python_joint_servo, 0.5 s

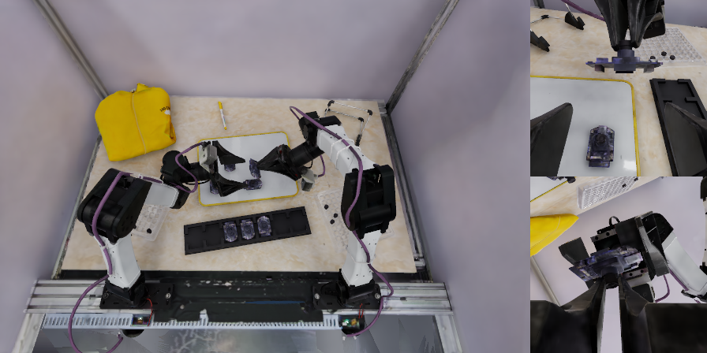R joints 14 115 94 -70 -54 116, 344 -55 180, -23 78 -58, -92 3 39, 13. L joints -21 114 45 75 61 -10, 343 8 146, 13 -99 6, -99 -13 7, 87. Camera -82 -48 931, 46 -2 -89, 0 -100 2
right.servo_j([0.252, 2.012, 1.635, -1.220, -0.938, 2.022])
right.gripper.move(0.013)
left.servo_j([-0.369, 1.981, 0.788, 1.314, 1.060, -0.173])
left.gripper.move(0.087)

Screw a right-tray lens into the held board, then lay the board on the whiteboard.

right.servo_j([0.258, 2.312, 2.158, -1.616, -0.644, 1.412])
right.gripper.move(0.000)
left.servo_j([-0.498, 1.498, 0.564, 0.677, 0.582, -0.141])
left.gripper.move(0.047)
